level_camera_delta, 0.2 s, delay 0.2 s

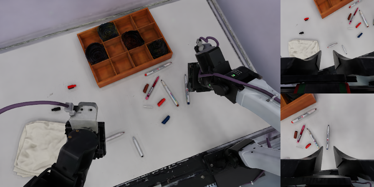R 207 666 227, -10 89 45, 99 5 10, 39. L -142 557 32, -1 75 66, 100 4 -4, 42. Camera 755, 0 96 27, 100 0 0

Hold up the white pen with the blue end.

R498536514493507493498 L548526513484523505499
